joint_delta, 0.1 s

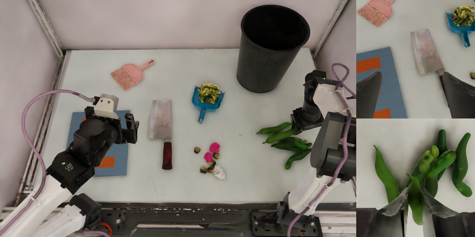R joints -13 102 73 -56 14 65, 311 -389 73, 2 -25 -97, -98 -18 2, 16. L joints -33 40 35 -16 -18 -9, 256 196 227, 92 -23 -32, -23 -97 6, 83. Camera -174 6 968, 51 3 -86, 2 -100 -2

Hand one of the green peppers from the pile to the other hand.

R501492512490500501492
